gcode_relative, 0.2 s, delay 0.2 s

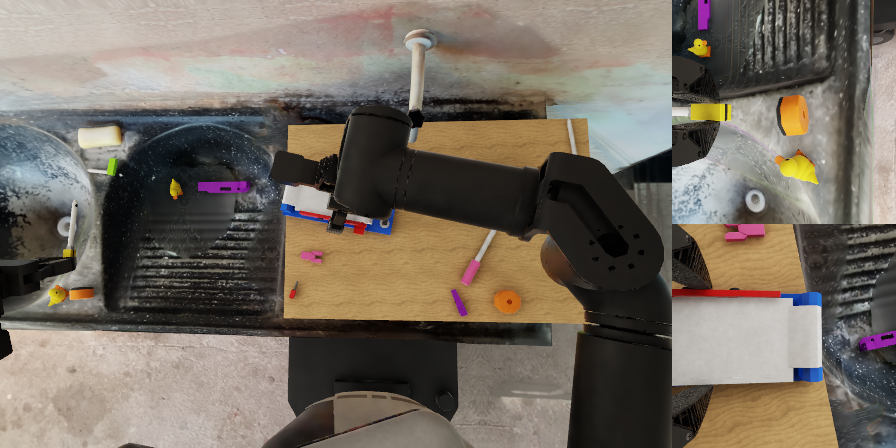R 430 66 60, 4 20 -98, 98 -20 0, 88. L 302 638 78, 25 1 -97, 0 100 1, 17. Camera 281 -5 890, 12 9 -99, 1 -100 -9

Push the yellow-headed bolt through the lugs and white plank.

T1 G91 G1 X0.0 Y0.0 Z0.0 A0.0 B0.0 C0.0 S46.9
T2 G91 G1 X0.0 Y0.0 Z0.0 A0.0 B0.0 C0.0 S0.0
